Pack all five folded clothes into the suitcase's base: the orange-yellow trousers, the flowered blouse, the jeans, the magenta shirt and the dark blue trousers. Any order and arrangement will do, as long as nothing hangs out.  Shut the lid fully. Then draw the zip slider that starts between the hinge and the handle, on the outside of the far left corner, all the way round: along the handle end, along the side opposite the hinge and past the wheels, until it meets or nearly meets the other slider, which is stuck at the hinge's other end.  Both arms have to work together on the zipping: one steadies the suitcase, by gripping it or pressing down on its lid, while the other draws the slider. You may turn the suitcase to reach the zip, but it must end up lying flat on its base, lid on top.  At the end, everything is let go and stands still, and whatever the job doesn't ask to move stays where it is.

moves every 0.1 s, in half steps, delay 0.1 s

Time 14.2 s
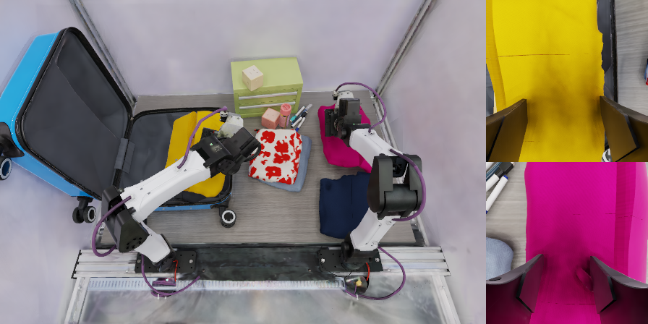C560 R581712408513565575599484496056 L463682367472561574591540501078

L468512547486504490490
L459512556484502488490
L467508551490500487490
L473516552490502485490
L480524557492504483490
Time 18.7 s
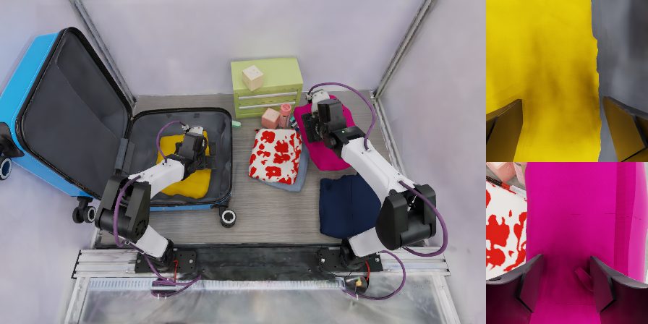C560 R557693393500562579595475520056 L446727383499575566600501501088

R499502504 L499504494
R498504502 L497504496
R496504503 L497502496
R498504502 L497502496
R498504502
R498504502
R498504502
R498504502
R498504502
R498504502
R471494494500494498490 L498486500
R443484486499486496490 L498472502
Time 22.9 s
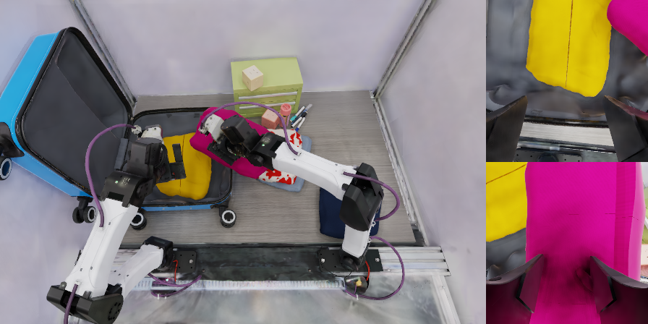C560 R471686373442558557550470581056 L427681349492568573599498513088

R419488483506470511490 L449446471522498511500
R417486481506468511490 L449444471522500511500
R402482481508466513490 L438436462524498511500
R391482475510462513490 L436424459528500512500
R391482469508460513490 L443416457530504514500
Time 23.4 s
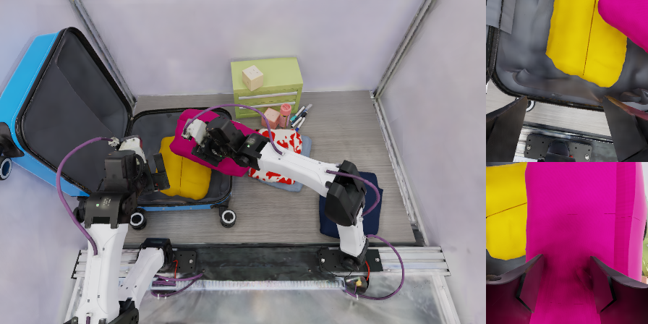C560 R454686370430554547536469588056 L415676337486566574598496522088

R395480468508460513490 L450416459531508516500
R397478468508460513490 L462426471527514516500
R400480466508462513490 L473436480523520519500
R402482463508462511490 L488440490521528521500
R407504459503462510490 L498450502519530524500
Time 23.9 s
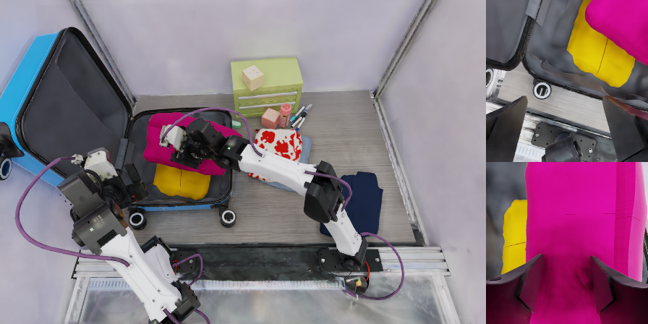C560 R435683366419547536521465591056 L407669328482561577595491530088

R413522458501460506490 L500460512516528526500
R436532463498466502490 L502466516514526526500
R462554473492476499490 L494466515512518527500
R485570480485486496490 L488466512512512527500
R496572486483492496490 L483466510512508527500
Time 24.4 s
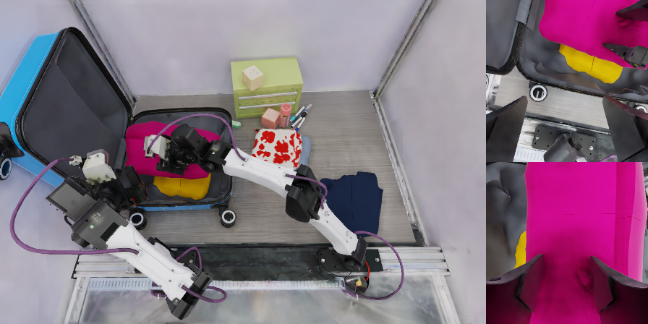C560 R425690362415547525509466594056 L410668328489559580597490521088

R499588490479494495490 L481468511512506525500
R499600496475496495490 L483474510509504521500
R500600498473498496490 L485480508508500517500
R504578499477498497490 L488486504506498511500
R504560501474498502490 L492492501503498506500
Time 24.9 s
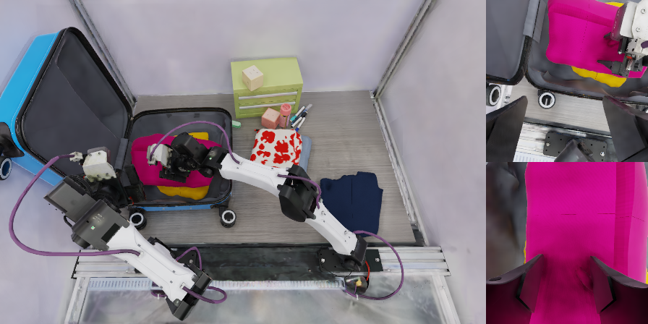C560 R425706360418554519506476597056 L408664330486553583599500517088

R503546504471498506490 L494500499
R501542506469498506490 L496504499
R503546506468498504490 L498504498
R503538504472496504490 L498504498
R500524502475496506490 L502504500
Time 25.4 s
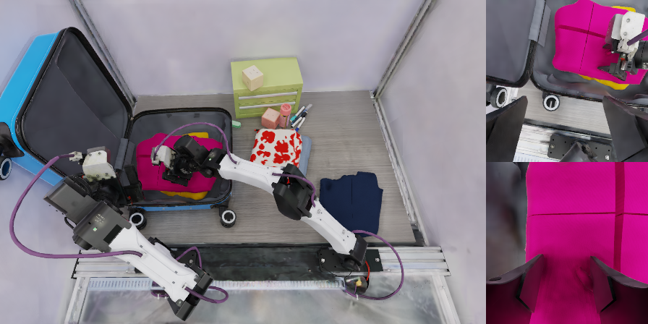C560 R425713361418556514507486599056 L407664330485553584598501517088

R500514500477496505490 L502504500
R500518500477496505490 L504504499
R502526498476496503490 L504504499
R506530497478496501490 L504504499
R508528497480496501490 L504502499
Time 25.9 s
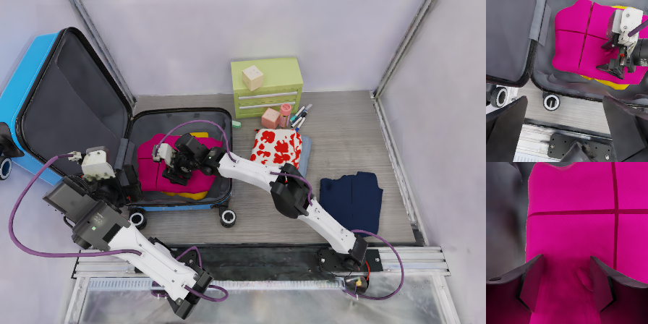C560 R423714361416554510507493599056 L407664330485553583598501518088

R507524495482496501490 L504502499
R507524495484496498490
R507524495486496498490
R510522497486496498490
R512524496486498498490
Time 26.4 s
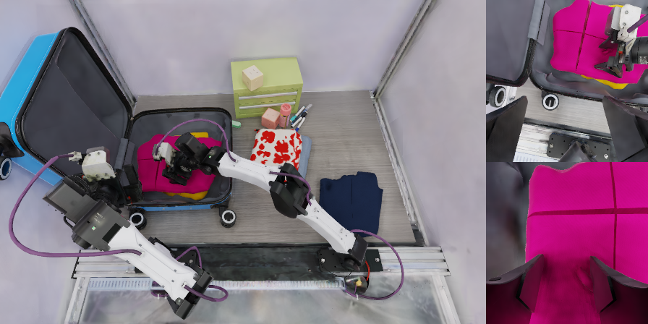C560 R423714361416553508506494600056 L407664329485554583598500517088

R512524496488498498490
R512522496489500495490
R510522497493500495490
R508520497495500495490
R508520497497500494490
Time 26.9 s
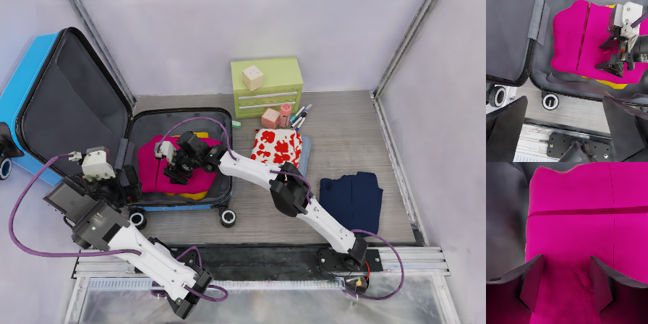C560 R423714361415552505505499600056 L407664329485554583598500517088

R508520497497500494490
R508518497
R508518497
R508518497
R508516497
R508516497
R508516497
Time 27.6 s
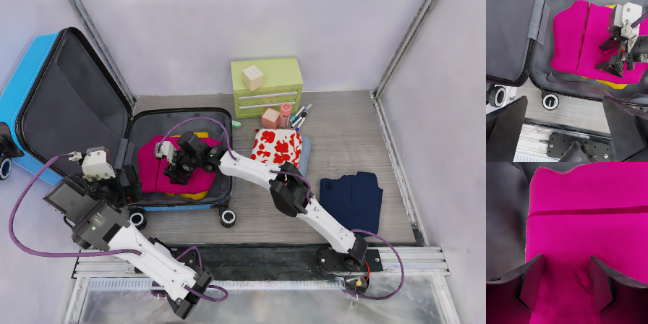C560 R424715361415553504505500600056 L407664329485554583598500518088

R508514497
R506514497
R506514497
R506514497
R506514497
R506512497
R506512497
R506510499
R506510499
R506510497
R504510497
R504510497
R504508497
R504508497
R504508497
R504506499
R504506499
R502506498
R502506498
R502506498
R502506500
R502506500
R502506500500500498533
R502506500500500498533
R502506500500500498531
R492490499501500506505
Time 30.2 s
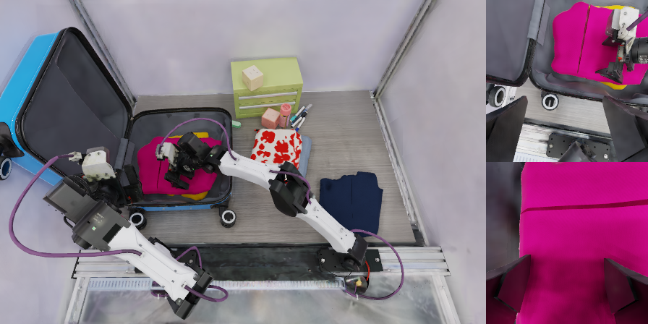C560 R425717362417556505506500600086 L407664329485554583598500518088

R492488499
R492488499
R492488499
R492466499
R494444501
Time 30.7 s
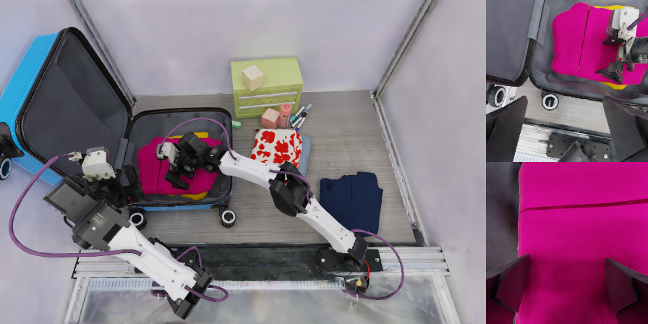C560 R425717362417556505506500600087 L407664329485554583598500518088

R492420499
R492400501501500506500
R502380502501508510500
R513358504506518513500
R529342506508526517500
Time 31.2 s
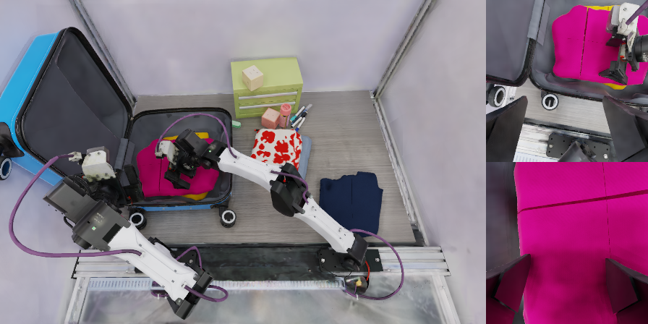C560 R428716361422563504509505599087 L407664329485554583598500518088

R523342507511522521500
R505344507516514526500
R480348517521508533500
R470358518521504535500
R468360517521502535500
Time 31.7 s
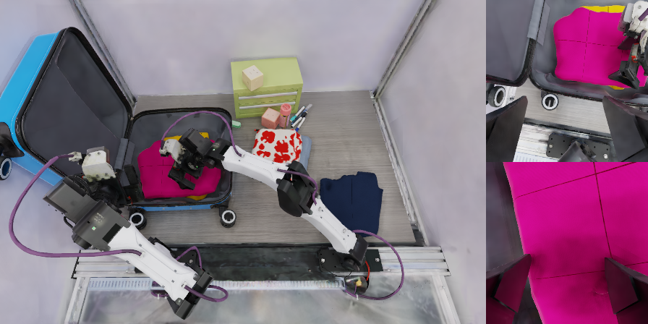C560 R435714359428569508518508598087 L407664329485554583598500518088

R466356517521502537500
R466358517521502537500
R490346514521510533500
R514348512518520530500
R517388508513518520500
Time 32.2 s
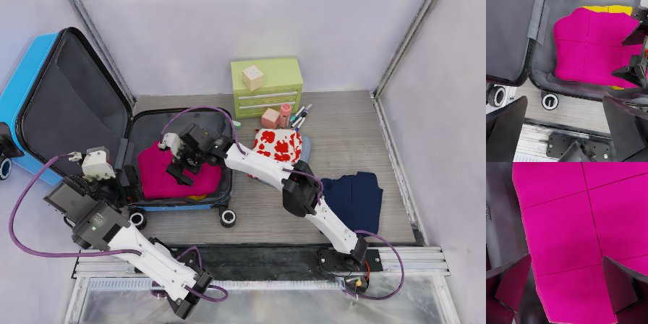C560 R436700360423562514521505598087 L407664329485554583598500518088

R535434505510522515500 L513504508
R547476505505524509500 L529510518498502500500
R570510498502530502500 L538514525496502501500
R549494507505526505500 L515506518498490500500
R544472514510526513500 L504506526498476502500
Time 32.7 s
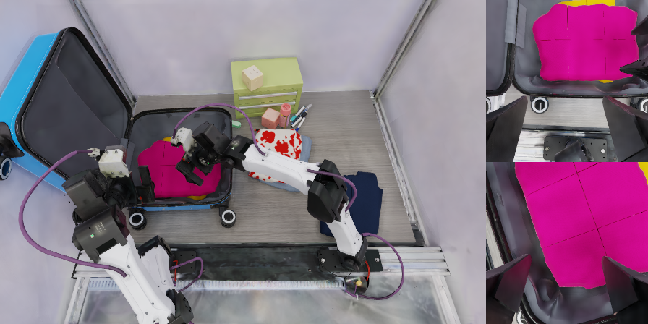C560 R451695356427564525536504593087 L417668332497557582600500503088

R547464518510528515500 L509510535500472502500
R566478513508532511500 L535514546500482502500
R551480517508526511500 L512508539502472500500
R551480519508528511500 L503508548502464502500
R557486518508530511500 L515512552502470502500
